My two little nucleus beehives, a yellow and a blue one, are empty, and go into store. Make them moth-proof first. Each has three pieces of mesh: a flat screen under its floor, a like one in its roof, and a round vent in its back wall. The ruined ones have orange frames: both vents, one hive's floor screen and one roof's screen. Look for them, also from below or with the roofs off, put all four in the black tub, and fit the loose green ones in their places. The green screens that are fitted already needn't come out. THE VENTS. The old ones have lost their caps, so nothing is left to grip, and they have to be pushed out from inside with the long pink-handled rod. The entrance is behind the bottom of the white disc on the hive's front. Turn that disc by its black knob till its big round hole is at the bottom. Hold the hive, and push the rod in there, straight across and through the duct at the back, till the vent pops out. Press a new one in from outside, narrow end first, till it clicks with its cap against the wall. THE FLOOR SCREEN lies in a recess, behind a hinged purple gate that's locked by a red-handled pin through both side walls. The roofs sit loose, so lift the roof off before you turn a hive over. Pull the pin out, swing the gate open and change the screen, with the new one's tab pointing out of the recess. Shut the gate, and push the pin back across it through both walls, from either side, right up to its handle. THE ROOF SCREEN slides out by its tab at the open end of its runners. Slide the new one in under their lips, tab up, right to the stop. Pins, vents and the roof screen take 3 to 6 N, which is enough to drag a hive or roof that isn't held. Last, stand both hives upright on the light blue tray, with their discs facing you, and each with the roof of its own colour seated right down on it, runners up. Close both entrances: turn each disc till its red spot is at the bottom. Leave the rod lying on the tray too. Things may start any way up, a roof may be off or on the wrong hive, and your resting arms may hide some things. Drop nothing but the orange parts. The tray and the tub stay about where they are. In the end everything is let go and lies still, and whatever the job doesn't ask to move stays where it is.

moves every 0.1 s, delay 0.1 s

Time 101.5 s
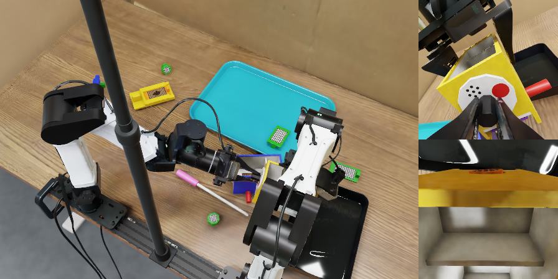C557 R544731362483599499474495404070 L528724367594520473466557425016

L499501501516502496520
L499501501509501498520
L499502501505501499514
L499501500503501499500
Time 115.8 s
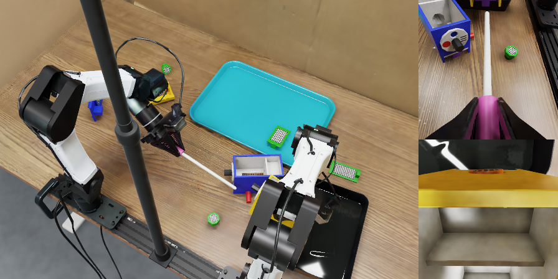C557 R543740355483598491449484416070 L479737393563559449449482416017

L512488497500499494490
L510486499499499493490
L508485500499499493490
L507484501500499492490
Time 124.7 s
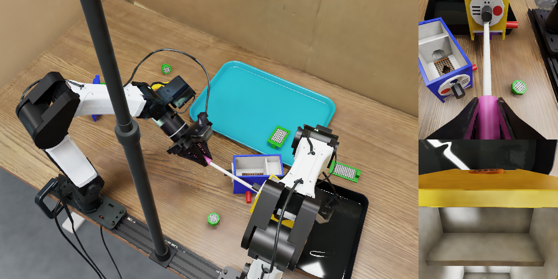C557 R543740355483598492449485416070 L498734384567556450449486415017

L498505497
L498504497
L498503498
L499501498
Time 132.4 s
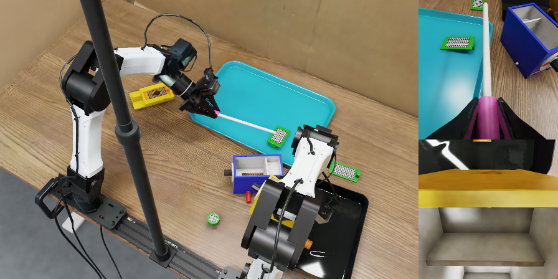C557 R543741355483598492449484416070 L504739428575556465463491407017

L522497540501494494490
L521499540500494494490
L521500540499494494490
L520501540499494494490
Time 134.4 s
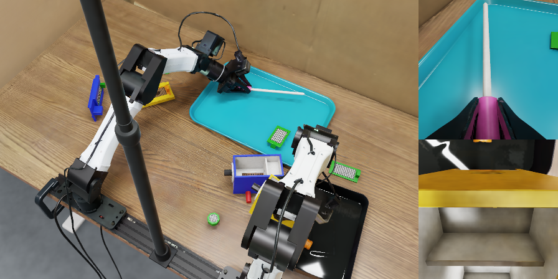C557 R543740355483598492449484416070 L530760469585550484483499402017

L497500507501500496490
L497499507501500496490
L496497506500500496490
L496497504499500497490
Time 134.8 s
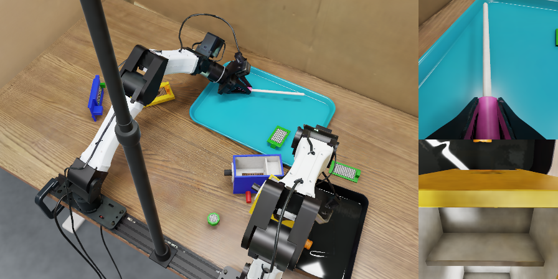C557 R543740355483598492449484416070 L531762469585550485483500401017

L495497504499500497490
L495497504499501497490
L495497504499501497490
L496497503499501497490
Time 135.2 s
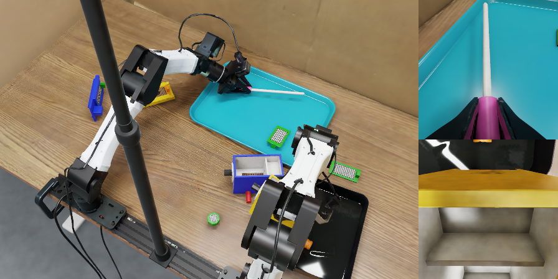C557 R543740355483598492449484416070 L531762470586550486484500401017

L498496501
L501495499
L502496498
L502497499
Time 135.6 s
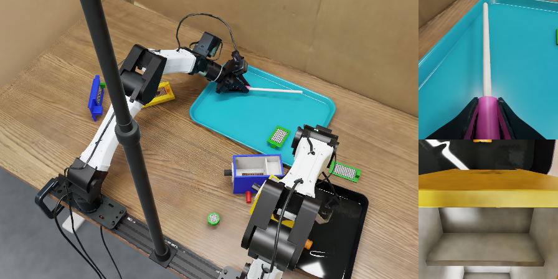C557 R543740355483598492449484416070 L529762471587548485483499401017

L501498500
L501498500
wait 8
R498497504501497503490 L501502500
R496493508501495507490 L500505499
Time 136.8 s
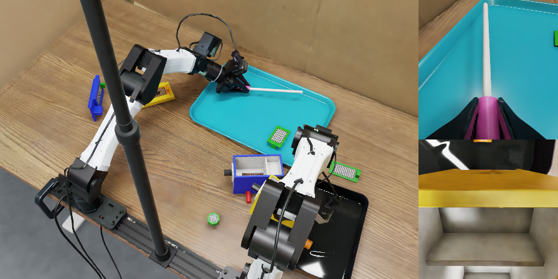C557 R543740355483598492449484416070 L530761470587547484483499402017

R495491509500494510490 L500510499
R493494508499494513490 L500515498
R493498504497495514490 L499520497
R492499502497496513490 L499523497
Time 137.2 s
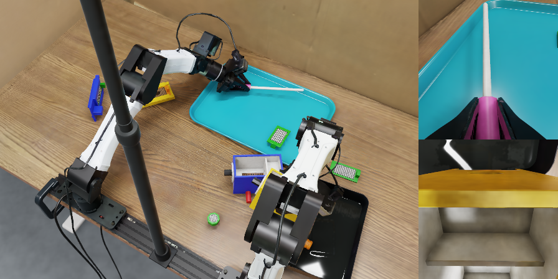C557 R543737358478597491455482413070 L530761471588546486483502402017

R494501500498497510490 L499520496
R495502500499499508490 L499516497
R496502499498500506490 L499510497
R495502499498501506490 L499509497
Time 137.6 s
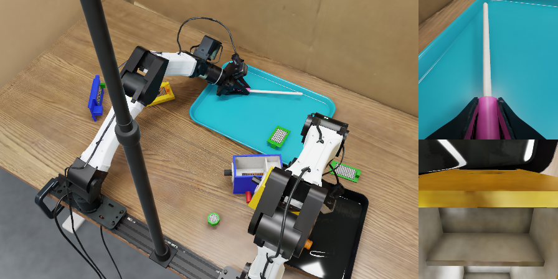C557 R543736358473596490459479411070 L530765471587546485483501401017

R495503499498501505490 L499509497
R495503499498501505490 L499509497
R496503498497501505490 L499509497
R497503499498501504490 L499509497
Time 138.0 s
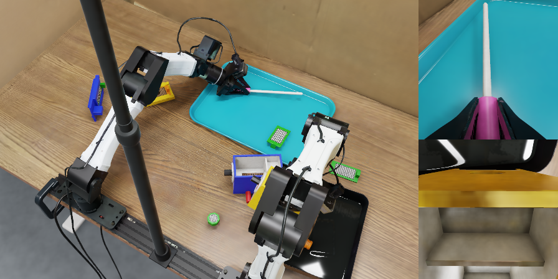C557 R542736358470595489460477411070 L530765471587546485483501401017

R498502500 L499509498499500501529
L499509498499500502529
L498508498499500502521
L499503500
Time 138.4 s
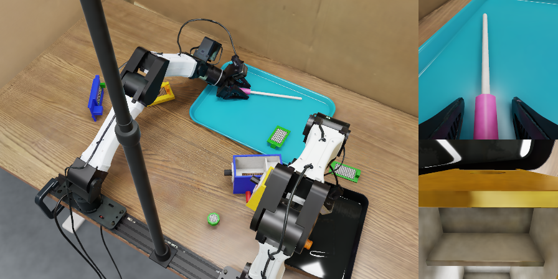C557 R542736358468594489460476412070 L530766471587546485483500402045

L499503500
L499503500
L498492498500501500500
L498482496500502498500
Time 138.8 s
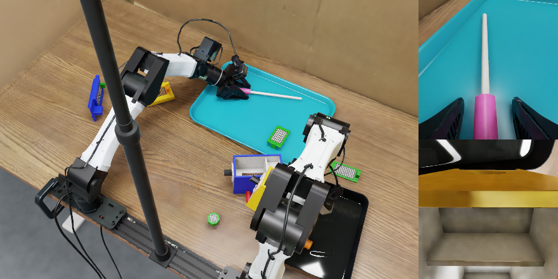C557 R542736358468594489460476412070 L530766471587547484482500402045

L497476496
L496469496
L493459494499501498500
L491449493498500498500
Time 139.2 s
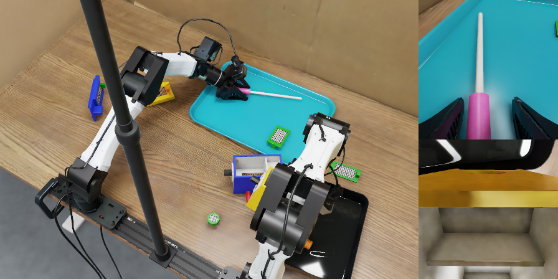C557 R542736358468594489460476412070 L529766469586548481481496402045

L496443484499501496500
L502438476500502494500
L505441472499503494500
L502447466495502494500
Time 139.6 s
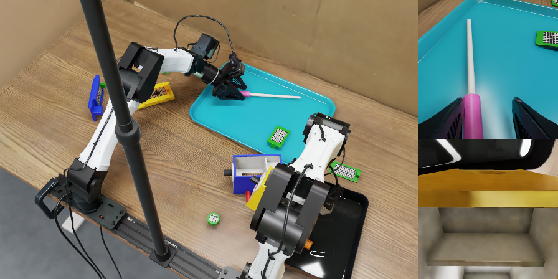C557 R542736358468594489460476412070 L526759464585549480482492402045

L500453457492502495500
L497457454490501496500
L497456455489501497505
L496455455488500497505
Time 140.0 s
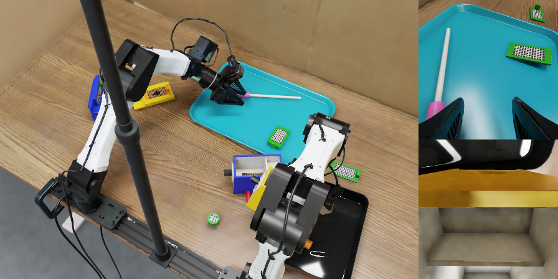C557 R542736358468594489460476412070 L524754452585547476482483403046

L496456455488500496500
L495457454488500497500
L494459453487500497500
L494460454487500497500
